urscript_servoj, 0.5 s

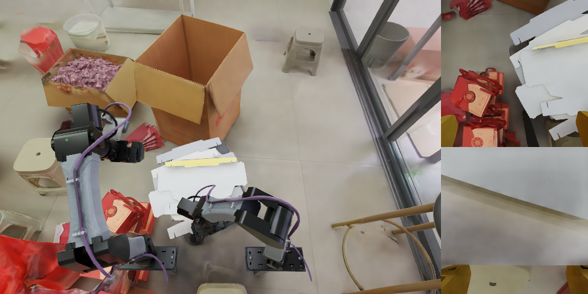R joints 66 101 49 -40 -1 42, 103 9 487, -3 -2 -100, 42 -91 1, 72. L joints 14 77 98 -85 8 16, 269 274 808, 45 -3 -89, -7 -100 0, 92. Camera -113 -43 1435, 54 1 -84, 1 -100 -1
servoj([1.1542, 1.7627, 0.8594, -0.7025, -0.0133, 0.7253]) # right
rq_move(58) # right
servoj([0.2497, 1.3506, 1.7176, -1.4917, 0.1451, 0.2834]) # left
rq_move(2) # left

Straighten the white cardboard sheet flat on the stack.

servoj([1.0524, 1.8777, 1.0341, -0.7343, -0.0059, 0.6738]) # right
rq_move(60) # right
rq_move(0) # left
